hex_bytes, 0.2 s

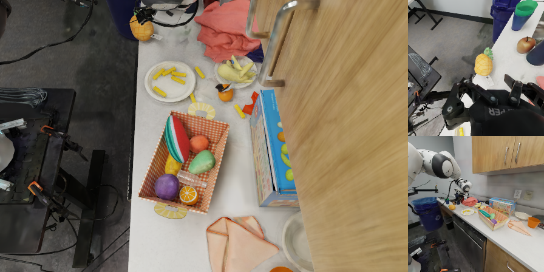R -169 671 791, -49 76 42, 80 19 57, 88. Camera 786, 1 89 45, 100 -1 0

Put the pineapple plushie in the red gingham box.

7FA7FD7FD8088057F5004
